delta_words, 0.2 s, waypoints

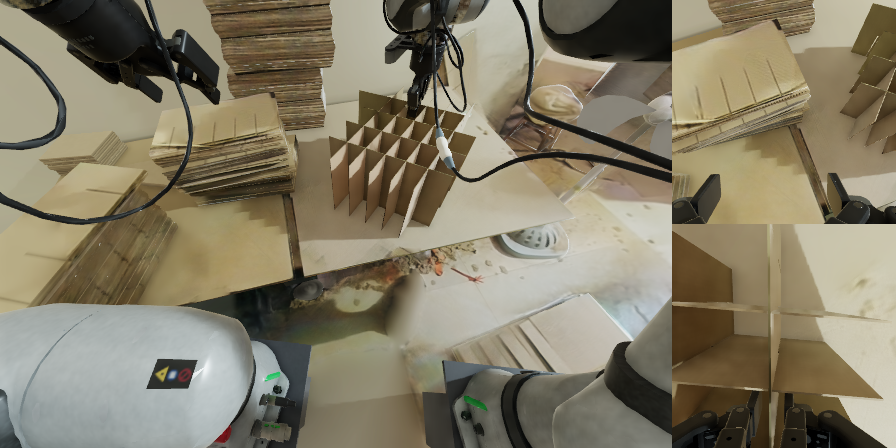R 211 410 677, 0 100 -1, 50 0 86, 23. L -234 184 364, 3 88 48, 99 3 -12, 89. Camera 588, -4 83 56, 100 5 0

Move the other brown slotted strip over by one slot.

R right 0 tipaway 0 close 22
